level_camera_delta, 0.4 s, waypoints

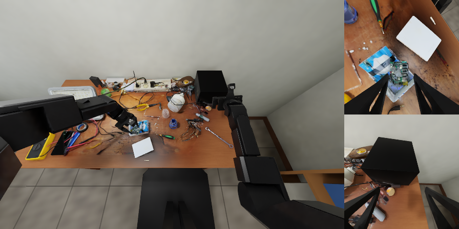R 293 502 395, 8 53 85, 99 -13 -2, 99. L -233 615 253, 39 89 -25, -52 -1 -85, 55. Base. Camera 668, 0 87 50, 100 0 0

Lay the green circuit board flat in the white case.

L503510499499498501501 B500500500
